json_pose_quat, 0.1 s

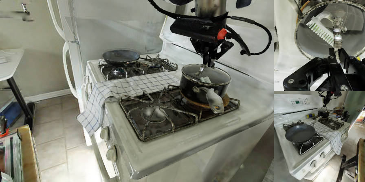R 709 -141 177, 39 0 -92, 2 100 1, 16. Camera 224 -375 348, 52 67 -53, 81 -59 4
{"arm": {"position": [0.709, -0.141, 0.177], "rotation": [0.197, 0.012, 0.980, 0.001], "gripper": 0.016}}

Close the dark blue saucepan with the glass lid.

{"arm": {"position": [0.709, -0.142, 0.176], "rotation": [0.194, 0.014, 0.981, 0.000], "gripper": 0.000}}
